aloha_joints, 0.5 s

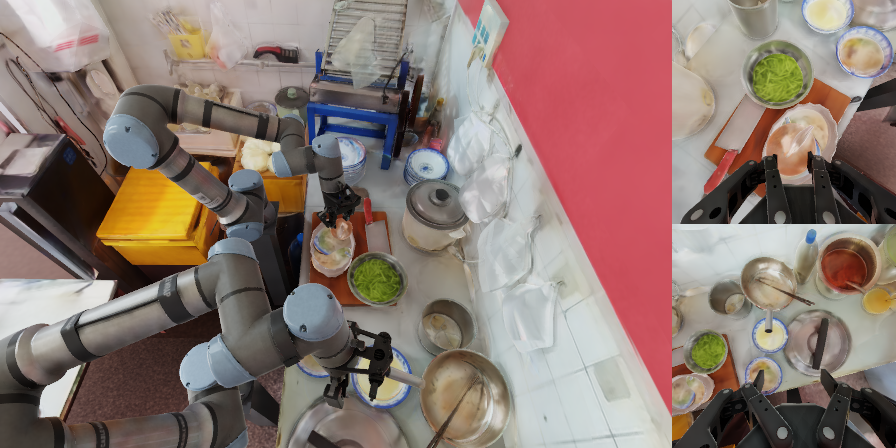R joints -68 -59 -113 -89 83 36, 350 -347 350, 20 -5 -98, -26 -96 0, 87. L joints -84 -65 -136 -63 77 62, 333 146 170, 14 -21 -97, -84 -54 0, 41. Camera 321 -504 1091, 0 58 -81, 100 1 0
[-1.465, -1.131, -2.375, -1.092, 1.348, 1.078, 0.47, -1.195, -1.023, -1.965, -1.553, 1.451, 0.623, 0.99]

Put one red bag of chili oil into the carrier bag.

[-1.584, -1.143, -2.437, -1.022, 1.338, 1.118, 0.01, -1.195, -1.023, -1.965, -1.553, 1.451, 0.623, 1.00]
